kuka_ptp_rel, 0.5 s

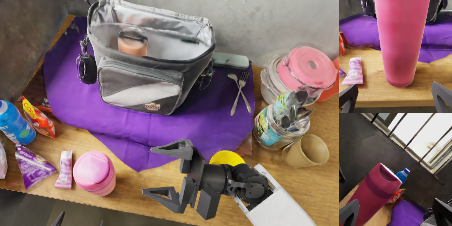R joints 15 -25 19 110 7 35 42, 377 0 214, 23 97 8, 75 -23 62, 90. L joints -44 20 -10 -110 7 -19 3, 317 160 72, 92 -36 -13, -36 -93 0, 89. Camera 302 52 643, 41 -23 -88, -18 -97 16

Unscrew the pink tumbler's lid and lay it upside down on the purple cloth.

R: PTP_REL {A1 0.61, A2 1.78, A3 -1.34, A4 -0.07, A5 52.96, A6 11.32, A7 -43.60}
R: GRIP(89.4)
L: PTP_REL {A1 0.25, A2 0.75, A3 -0.56, A4 0.07, A5 0.30, A6 -0.03, A7 -0.59}
